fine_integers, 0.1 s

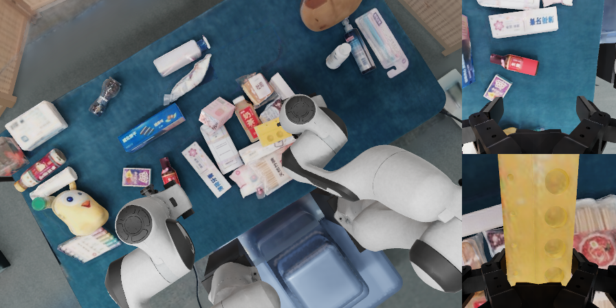R 341 -186 116, -3 -9 -100, -98 18 1, 66. L 325 252 301, -2 -2 -100, -100 0 2, 85. Camera 316 59 1367, 4 -3 -100, -54 -84 0
34069,-18560,11632,19577,-23497,752,6647,32458,25180,30079,22027,-22072,-21,8494

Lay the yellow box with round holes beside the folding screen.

33364,-22121,11806,19738,-23698,668,2628,32458,25179,30079,22027,-22072,-21,8495
